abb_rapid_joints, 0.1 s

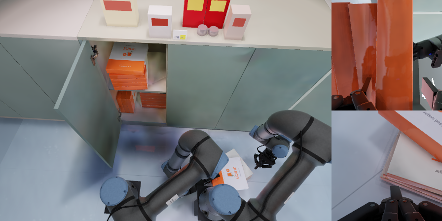R joints -127 -147 -104 -49 90 180, 272 -593 133, -40 31 -86, 60 80 0, 0. L joints -140 -172 -116 -75 -75 90, 194 -322 129, 42 -91 -5, 2 -5 100, 70. Camera -111 7 1454, 51 3 -86, 7 -100 0
T_ROB_R: MoveAbsJ [-126.8,-147.1,-104.5,-48.8,90.3,179.6], vmax, fine, tool0;
T_ROB_R: g_MoveTo 0.2;
T_ROB_L: MoveAbsJ [-140.4,-172.4,-116.2,-74.7,-75.1,89.8], vmax, fine, tool0;
T_ROB_L: g_MoveTo 70.2;

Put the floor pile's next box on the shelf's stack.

T_ROB_R: g_MoveTo 0.0;
T_ROB_L: MoveAbsJ [-140.8,-172.0,-115.9,-75.2,-75.9,89.7], vmax, fine, tool0;
T_ROB_L: g_MoveTo 29.8;
